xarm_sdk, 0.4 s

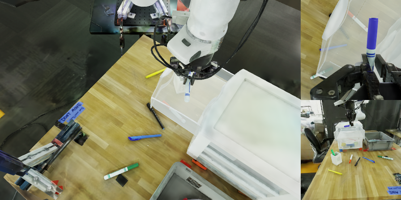R 686 152 329, 0 -2 -100, 12 99 -2, 13. Camera 1053 33 906, -46 1 -89, 0 100 1
arm.set_servo_cartesian([686.4, 152.1, 329.3, -178.8, 0.4, 173.3])
arm.set_gripper_position(137)

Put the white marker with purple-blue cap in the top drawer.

arm.set_servo_cartesian([698.8, 163.2, 274.7, -180.2, -0.1, 173.3])
arm.set_gripper_position(3)
